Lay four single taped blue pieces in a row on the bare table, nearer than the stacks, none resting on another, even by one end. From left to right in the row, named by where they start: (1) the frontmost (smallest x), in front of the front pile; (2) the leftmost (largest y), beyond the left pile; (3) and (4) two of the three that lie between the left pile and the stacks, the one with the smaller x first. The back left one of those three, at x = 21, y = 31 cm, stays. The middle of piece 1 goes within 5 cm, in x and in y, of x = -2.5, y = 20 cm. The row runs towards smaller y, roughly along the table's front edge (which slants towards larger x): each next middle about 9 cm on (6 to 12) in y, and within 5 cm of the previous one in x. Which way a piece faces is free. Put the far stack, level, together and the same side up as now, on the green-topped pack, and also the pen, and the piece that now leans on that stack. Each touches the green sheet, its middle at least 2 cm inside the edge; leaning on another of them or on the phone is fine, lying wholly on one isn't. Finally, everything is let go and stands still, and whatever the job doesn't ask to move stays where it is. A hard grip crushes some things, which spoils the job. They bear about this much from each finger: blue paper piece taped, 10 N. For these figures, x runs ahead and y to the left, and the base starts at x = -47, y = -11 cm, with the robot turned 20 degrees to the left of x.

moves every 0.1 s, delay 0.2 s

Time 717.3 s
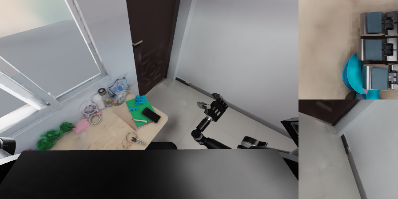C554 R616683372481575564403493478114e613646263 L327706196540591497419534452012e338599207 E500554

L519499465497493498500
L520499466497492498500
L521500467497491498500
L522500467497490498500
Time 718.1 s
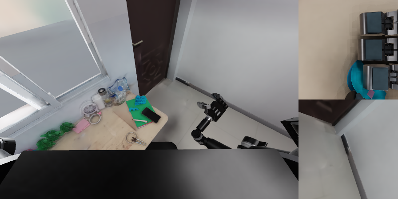C554 R616683372481575564403493478114e613646263 L346705168546589499435533431012e351598195 E500554

L526500487499494500500
L517500492500496500500
L508500496
L502500499
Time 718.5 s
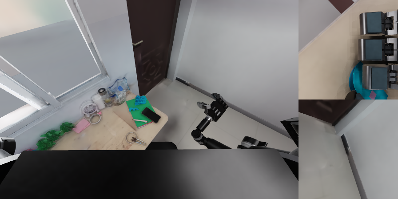C554 R616683372481575564403493478114e613646263 L357705162547588503443533425012e358599191 E500554

hold
hold
L506500502500501501500
L512500504
L523501509501502501500
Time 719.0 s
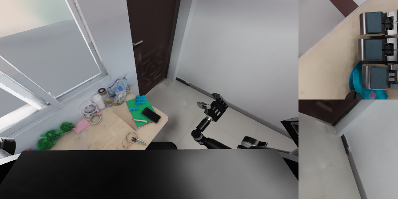C554 R616683372481575564403493478114e613646263 L358705162546589503443532425012e360599190 E500554

L532501512502503501500
L537501514502503501500
L538501515501503501500
L537500516501503501500
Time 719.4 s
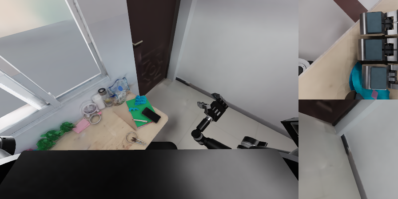C554 R616683372481575564403493478114e613646263 L370705167545589503439533428012e368603189 E500554

L535500517502503501500
L533501521501503501500
L532501525500503500500
L529500528501503500500
